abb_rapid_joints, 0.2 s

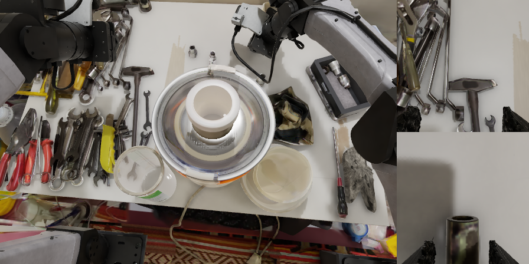R joints 27 154 144 -54 -3 -44, 544 -26 28, 36 24 -90, 90 -36 26, 37. L joints 0 86 71 -36 0 0, 406 309 186, 62 -1 -78, 0 -100 0, 56. Camera 86 67 600, 32 7 -94, 9 -100 -4
T_ROB_R: MoveAbsJ [26.6,154.4,144.0,-54.3,-3.3,-44.2], vmax, fine, tool0;
T_ROB_R: g_MoveTo 37.0;
T_ROB_L: MoveAbsJ [-0.2,85.9,71.1,-36.3,-0.1,-0.4], vmax, fine, tool0;
T_ROB_L: g_MoveTo 55.7;

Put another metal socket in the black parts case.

T_ROB_R: MoveAbsJ [26.6,154.6,143.3,-53.2,-3.5,-44.3], vmax, fine, tool0;
T_ROB_R: g_MoveTo 38.1;
T_ROB_L: g_MoveTo 56.5;
